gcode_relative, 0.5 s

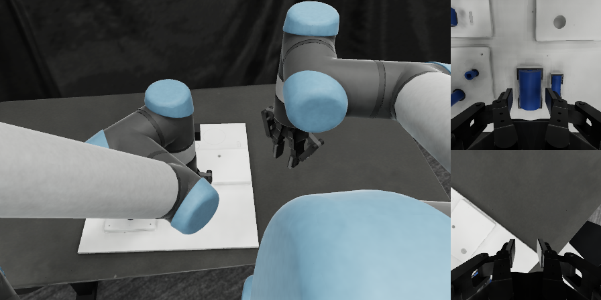R 340 -191 178, 0 0 -100, -83 -56 0, 30. L 348 26 55, 0 1 -100, -10 -99 -1, 44. Camera -130 2 726, 67 -10 -74, -15 -99 0

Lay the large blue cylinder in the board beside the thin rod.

T1 G91 G1 X0.0 Y0.0 Z0.0 A0.0 B0.0 C0.0 S30.4
T2 G91 G1 X0.2 Y-0.2 Z1.0 A0.0 B0.0 C0.0 S44.3
